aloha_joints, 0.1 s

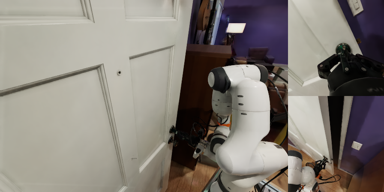R joints -33 25 -10 -170 123 73 21, 394 -59 -70, 97 21 7, 22 -83 -51, 10. Camera 20 498 609, 68 -53 -51, -63 -78 -3
[-0.585, 0.445, -0.174, -2.970, 2.140, 1.276, 0.368, 0.12]

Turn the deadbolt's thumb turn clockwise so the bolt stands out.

[-0.591, 0.439, -0.178, -2.958, 2.110, 1.297, 0.417, 0.00]
